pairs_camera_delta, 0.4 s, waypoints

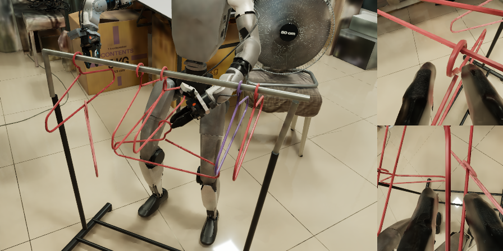R -329 -210 1130, 14 96 -24, -89 22 39, 26. L -45 -8 1032, -83 55 5, -23 -42 88, 26. Camera 1317, 5 -83 -55

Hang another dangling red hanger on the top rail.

R: position x=+0 y=+0 z=+0 rotation rx=+0.1 ry=+0.0 rz=+0.0 grip=+1 | L: position x=-7 y=+12 z=+5 rotation rx=+0.1 ry=+1.0 rz=-0.8 grip=-12
